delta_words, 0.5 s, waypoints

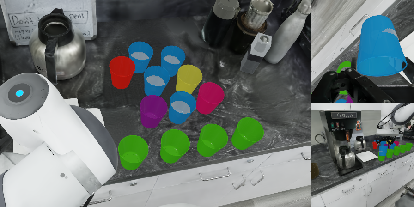R -77 684 271, 10 98 15, -85 1 53, 73. Camera 854, 13 83 54, 99 -15 0

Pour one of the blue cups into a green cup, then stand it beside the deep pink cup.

R right 3 down 33 away 10 tipnear 22 tipleft 14 close 39
